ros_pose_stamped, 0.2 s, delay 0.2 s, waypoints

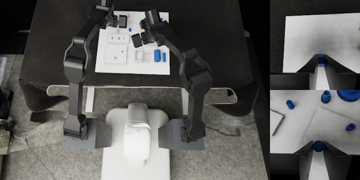R 486 -60 47, 51 20 -84, 36 -93 -1, 13. L 589 135 30, 55 -4 -83, -8 -100 0, 7. Camera -46 -7 838, 29 1 -96, 1 -100 0
right_pose: {position: {x: 0.4864, y: -0.0598, z: 0.0467}, orientation: {x: -0.942, y: -0.174, z: -0.280, w: 0.055}}
right_gripper: {position: 0.0128}
left_pose: {position: {x: 0.5889, y: 0.1350, z: 0.0303}, orientation: {x: 0.957, y: -0.040, z: 0.287, w: 0.011}}
left_gripper: {position: 0.0070}

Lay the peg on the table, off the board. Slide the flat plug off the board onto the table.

right_pose: {position: {x: 0.4869, y: -0.0711, z: 0.0747}, orientation: {x: -0.942, y: -0.172, z: -0.283, w: 0.048}}
right_gripper: {position: 0.0070}
left_pose: {position: {x: 0.5718, y: 0.1601, z: 0.0424}, orientation: {x: 0.957, y: -0.044, z: 0.287, w: 0.016}}
left_gripper: {position: 0.0009}
